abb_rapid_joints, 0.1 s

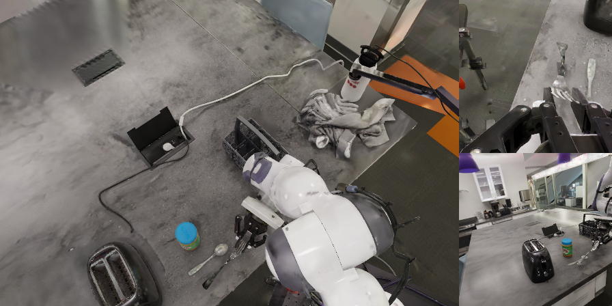R joints -16 26 -31 -134 55 100 11, 348 -134 109, 18 83 -52, 98 -20 1, 26. Camera 274 85 1219, 20 -42 -89, -91 -42 -1
MoveAbsJ [-16.2,25.7,-31.3,-134.3,55.3,99.7,10.8], vmax, fine, tool0;
g_MoveTo 25.7;

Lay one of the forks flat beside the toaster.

MoveAbsJ [-19.5,31.2,-27.6,-134.0,62.0,96.3,3.6], vmax, fine, tool0;
g_MoveTo 0.3;
